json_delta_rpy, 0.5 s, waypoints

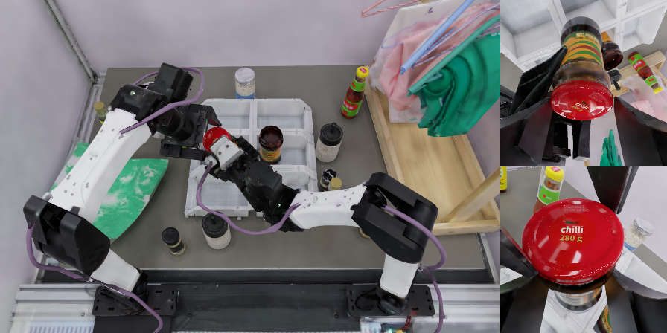R 328 88 195, 82 57 -4, 54 -75 39, 57. L 314 112 247, 32 -25 -91, 92 -16 37, 66. Camera -166 7 969, 49 2 -87, 0 -100 -2

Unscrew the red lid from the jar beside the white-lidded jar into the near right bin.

{"right": {"position": {"x": -0.3, "y": 0.7, "z": -1.0}, "rotation": {"roll": 0.0, "pitch": 0.1, "yaw": 0.1}, "grip": 0.19}, "left": {"position": {"x": -8.5, "y": 7.9, "z": 23.9}, "rotation": {"roll": -2.5, "pitch": 4.2, "yaw": 7.8}, "grip": 0.29}}
